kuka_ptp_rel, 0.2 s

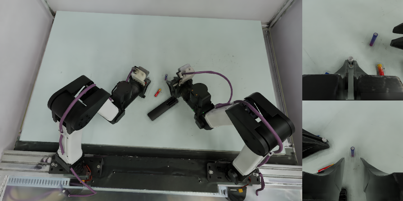R joints 34 107 31 64 0 0, 369 -59 63, 81 54 -22, 55 -83 1, 34. L joints -35 119 34 72 -1 -2, 379 49 29, 81 -54 -23, -55 -83 2, 9. Camera -27 21 821, 36 1 -93, 5 -100 1

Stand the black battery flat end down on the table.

L: PTP_REL {A1 0.10, A2 1.13, A3 0.18, A4 -0.46, A5 0.15, A6 -0.12}
L: GRIP(0.0)
